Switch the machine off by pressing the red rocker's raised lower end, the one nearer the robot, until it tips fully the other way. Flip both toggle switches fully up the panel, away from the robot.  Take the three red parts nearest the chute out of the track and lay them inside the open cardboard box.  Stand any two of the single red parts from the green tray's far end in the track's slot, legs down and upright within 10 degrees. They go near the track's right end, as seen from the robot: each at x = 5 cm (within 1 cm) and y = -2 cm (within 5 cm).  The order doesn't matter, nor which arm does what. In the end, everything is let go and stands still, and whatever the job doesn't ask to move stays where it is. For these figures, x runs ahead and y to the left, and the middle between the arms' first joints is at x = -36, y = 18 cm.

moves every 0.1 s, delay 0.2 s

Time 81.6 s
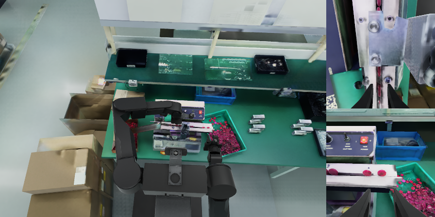C559 R577796380502529596600501497028e588809262 L524796400509600499493500400017e447723387

L499502498
L499501498
hold
L499512499
L497523500
L496528501
L496529499498499502500
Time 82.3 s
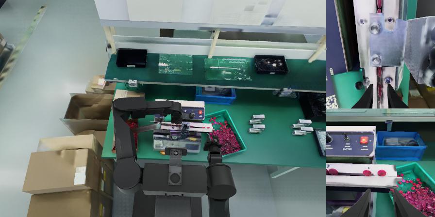C559 R577796380502529596600501497028e588809262 L525796400510600500493501400017e447724387

L498520499e507506501
L500512501
L498507501
L499503502
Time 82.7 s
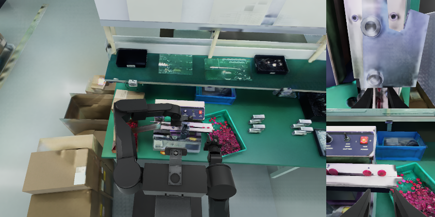C559 R577796380502529596600501497028e588809262 L524805399509600498493499400017e448727388

L498503501500500501495
L499503501500500501495
L499502501500500500494
L500501500500500500495
